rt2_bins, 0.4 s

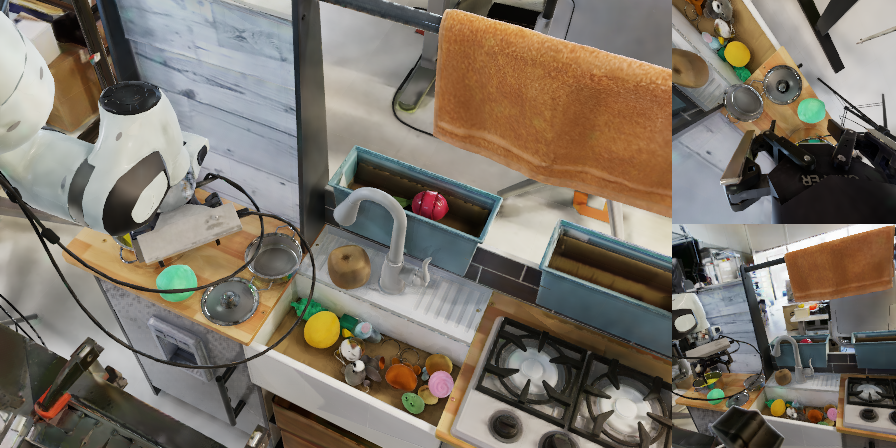R 574 162 107, 8 4 -100, -81 58 -5, 89. Camera 150 -336 921, 56 31 -77, 48 -88 0

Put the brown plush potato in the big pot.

0 138 89 129 144 110 78 0
